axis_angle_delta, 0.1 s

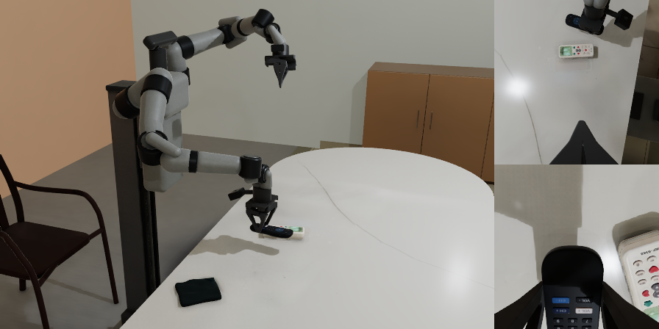R 441 -219 67, -1 0 -100, 14 99 0, 42. L 408 62 456, 16 -53 -83, -98 -20 -6, 0. Camera 918 -1652 822, -32 88 -34, 94 34 0

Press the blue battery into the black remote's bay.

right position: 0.2 0.0 -1.0; rotation: -0.01 -0.53 -0.85 0.5; gripper: 2.8
left position: 0.0 0.0 0.0
